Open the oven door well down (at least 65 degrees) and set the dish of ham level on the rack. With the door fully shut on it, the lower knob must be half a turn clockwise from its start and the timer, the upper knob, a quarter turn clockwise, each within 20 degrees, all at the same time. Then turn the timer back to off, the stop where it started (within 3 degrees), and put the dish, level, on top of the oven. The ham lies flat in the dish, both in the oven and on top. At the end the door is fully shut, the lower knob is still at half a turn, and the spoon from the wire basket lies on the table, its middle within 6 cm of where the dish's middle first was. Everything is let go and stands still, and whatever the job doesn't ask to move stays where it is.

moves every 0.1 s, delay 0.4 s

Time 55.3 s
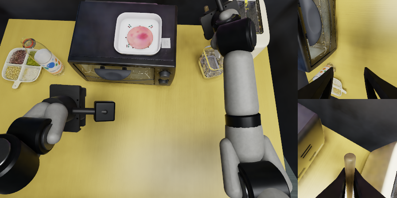C574 R542613350490571570589475538010e547590232 L452613280503592540496540408044e400539196

R501502499
R501502499
hold
hold
hold
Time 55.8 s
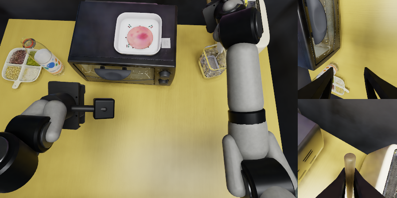C574 R542612350490571570589475538010e548588233 L452613280503591540496540409044e400539196

hold
R499501485498497498490
R498502471496493495490
R500504451493488491490
R506507438490485488490
R508508432489483487490
R509506433489484486490
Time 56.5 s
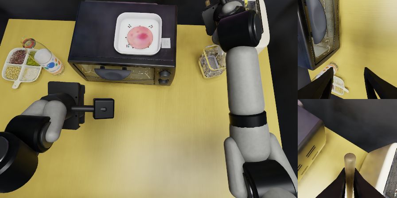C574 R539612342487574566584473547010e557589229 L452614280503592540496540408044e400539196

R505507434490484487490
R500507435490483487490
R493511441491484488490
R486518445491485488490
R478526452492486490490
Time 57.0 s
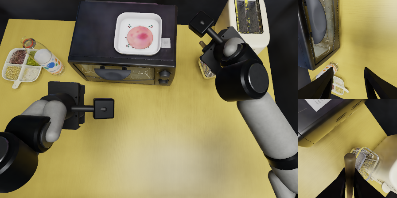C574 R538617311487587547562470573010e578589219 L452614280503592540496540408044e400539196

R472527458493487491490
R470528463494488492490
R468529466494488492490
R466529468495488492490
R465529467496487492490
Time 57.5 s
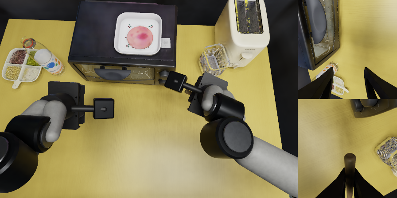C574 R527631280495597526532477592010e586580217 L452614280503592540496540408044e400539196

R463529467496487493490
R463530467495487493490
R463530467495487492490
R461530465494487493490
R462530464494488493490
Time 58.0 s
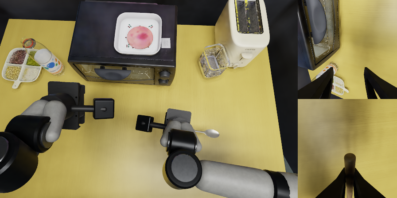C574 R511649260505599512508488599010e575581222 L452614280503592540496540408044e400539196

R463530464493489494490
R474526475495493496490
R484522486497497499490
R492518496
R497516501
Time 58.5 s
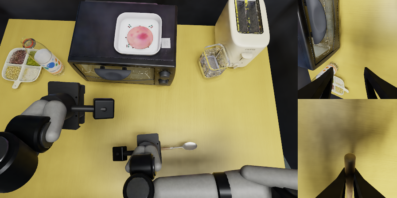C574 R495665244517598505487498599010e559586226 L452614280503592540496540408044e400539196

R496508502501500501524
R496501505501500501524
R496498506502500501520
R496498505
R496498505
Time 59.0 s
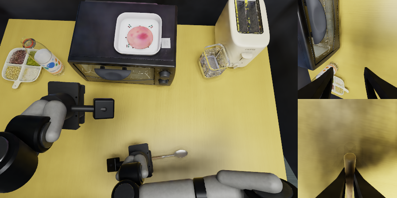C574 R494673240519598501485501599021e553591224 L452614280503592540496540408044e400539196

R496498505
R497499503
R498500502
hold
R499490501
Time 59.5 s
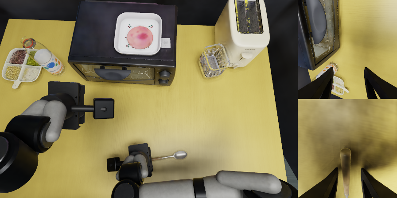C574 R493673241518598503485500599032e553591224 L452614280503592540496540408044e400539196

R500479500
R503469501499497500500
R509467502498495499500
R517465508499491499500
R524465512499488498500
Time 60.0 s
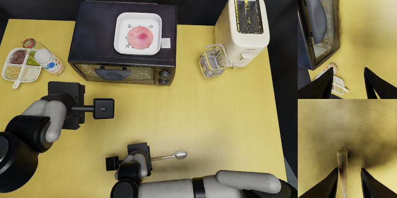C574 R491667242516599504485498599032e554587226 L452614280503592540496540408044e400539196

R525472511499488497500
R522478509499490497500
R514490502498495498500
R509498497
R504501495
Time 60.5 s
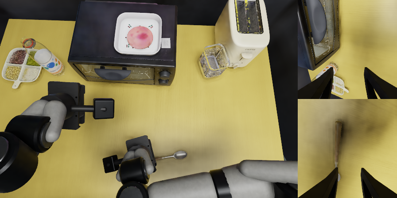C574 R497650248515599508467497594032e560574231 L452614280503592540496540408044e400539196

R504501495
R504501495
R504502494
R502501496
R501501498
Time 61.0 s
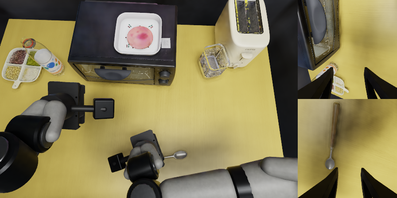C574 R499648249516598509465497593032e564569232 L452614280503592540496540408044e400539196

hold
hold
hold
hold
hold
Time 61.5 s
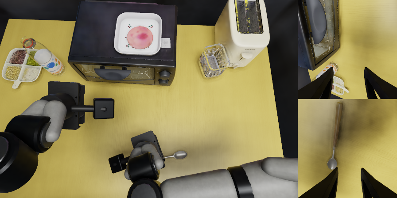C574 R500649248516598507465499594032e564569232 L452614280503592540496540408044e400539196

hold
hold
hold
hold
hold
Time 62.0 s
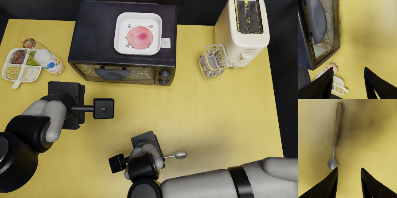C574 R500649248516598507465499594032e564569232 L452614280503592540496540408044e400539196

hold
hold
hold
hold
hold
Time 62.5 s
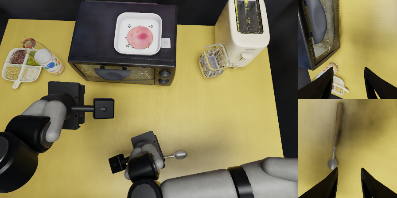C574 R500649248516598507465499594032e564569232 L452614280503592540496540408044e400539196

done
